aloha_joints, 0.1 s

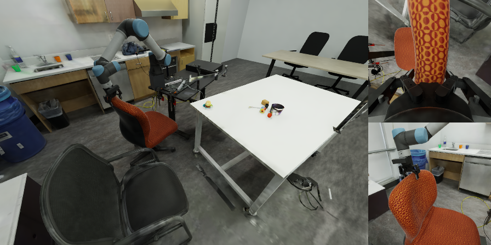R joints -243 -46 81 -116 -89 -87, 427 -535 935, -7 15 -99, 41 -90 -17, 85. Camera 1599 -573 1545, -66 40 -63, 52 86 0
[-4.239, -0.796, 1.421, -2.025, -1.562, -1.525, 1.00]

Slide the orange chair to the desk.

[-4.239, -0.801, 1.422, -2.019, -1.563, -1.527, 1.00]
